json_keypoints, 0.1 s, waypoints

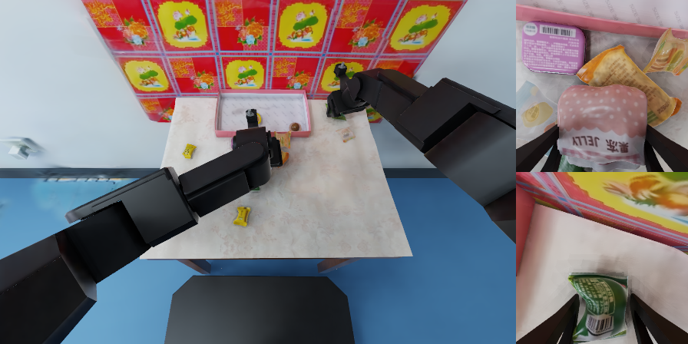R 752 -233 18, 33 11 -94, 32 -95 0, 51. L 555 14 31, 35 -9 -93, 9 -99 13, 70. Base. Camera 221 23 557, 49 -1 -87, 1 -100 2
{"right": {"points": [712.5, -246.4, 130.6, 740.8, -199.2, 18.2, 763.4, -266.6, 18.0]}, "left": {"points": [512.5, 24.5, 143.3, 558.8, -30.6, 37.1, 550.3, 58.7, 25.6]}, "base": [0.0, 0.0, 0.000]}

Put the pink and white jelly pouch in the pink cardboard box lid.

{"right": {"points": [713.4, -241.8, 146.5, 740.6, -195.5, 33.3, 762.9, -263.9, 33.6]}, "left": {"points": [502.4, 21.5, 152.4, 547.9, -14.4, 44.5, 543.6, 34.3, 37.7]}}
